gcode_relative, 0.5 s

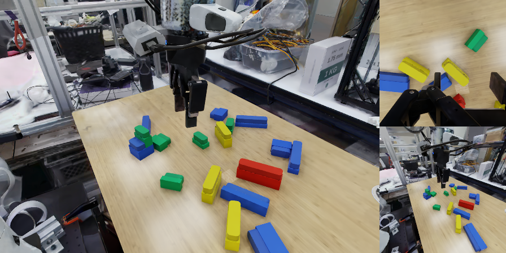R 422 -48 285, -9 2 -100, 22 98 0, 64. Camera 220 -395 524, 43 71 -56, 83 -55 -5

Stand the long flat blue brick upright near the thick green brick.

G91 G1 X45.4 Y-34.4 Z-46.9 A-0.4 B4.5 C-9.5 S64.6
